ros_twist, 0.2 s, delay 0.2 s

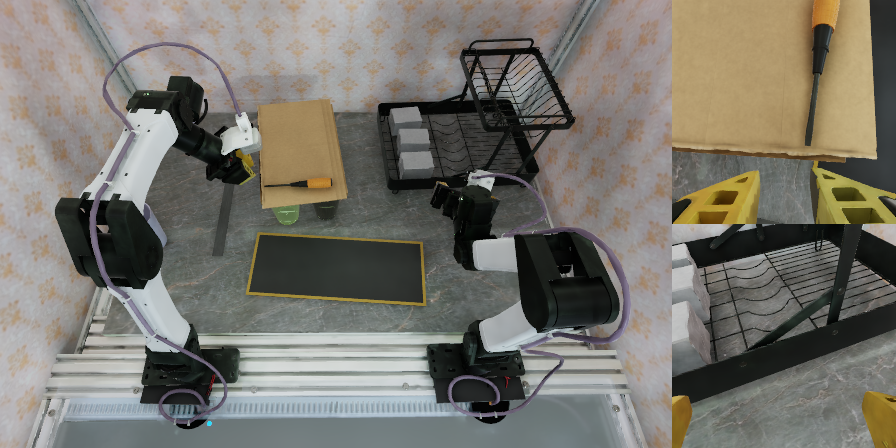R 384 -330 95, 88 -23 -41, -29 -95 -9, 96. L 375 176 213, 11 -59 -80, -98 -17 -1, 29. Camera -131 -2 854, 49 -1 -87, -2 -100 0

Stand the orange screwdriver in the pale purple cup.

right_twist: {linear: {x: 0.000, y: 0.000, z: 0.000}, angular: {x: 0.00, y: 0.00, z: 0.00}}
right_gripper: {position: 0.096}
left_twist: {linear: {x: 0.000, y: -0.031, z: -0.007}, angular: {x: 0.01, y: 0.01, z: -0.26}}
left_gripper: {position: 0.029}
